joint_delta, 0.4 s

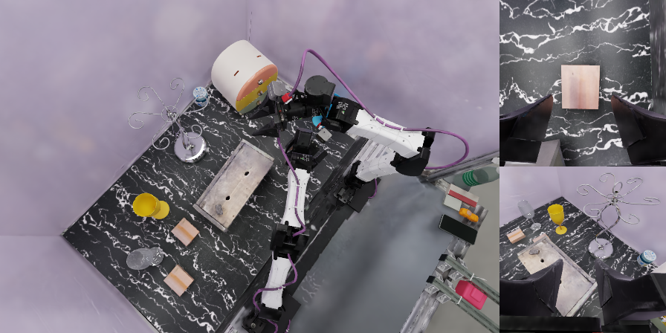R joints 15 80 83 -12 -33 -4, 392 -108 386, 67 73 -15, 74 -68 0, 49. L joints -63 146 137 -45 20 28, 233 -255 82, -6 -65 -76, -99 13 -3, 88. Camera 207 161 1056, 16 -23 -96, -79 -62 1

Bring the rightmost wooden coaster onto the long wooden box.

R500500500500500500501 L504517506488516507501
